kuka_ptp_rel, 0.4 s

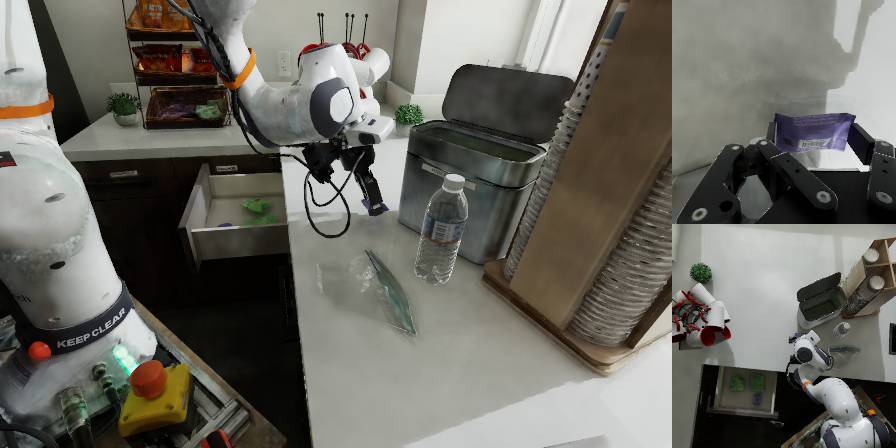R joints -8 7 -11 -140 -29 165 50, 535 -177 35, 27 -24 -93, 66 75 0, 73. Camera -58 -498 411, 68 49 -54, 60 -80 2

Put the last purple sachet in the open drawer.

PTP_REL {A1 6.44, A2 -7.03, A3 5.34, A4 -1.29, A5 5.26, A6 -10.92, A7 5.80}
GRIP(32.8)
